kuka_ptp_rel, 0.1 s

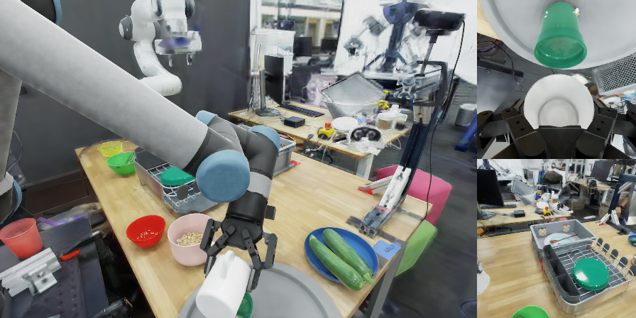R joints -212 -60 100 -100 -133 -50, 417 -298 156, -67 -38 -64, 49 -87 0, 70. Camera 260 -535 532, 56 70 -44, 77 -64 -4

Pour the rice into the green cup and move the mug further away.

PTP_REL {A1 0.02, A2 -1.53, A3 -0.55, A4 -0.62, A5 3.88, A6 -1.17}
GRIP(40.2)
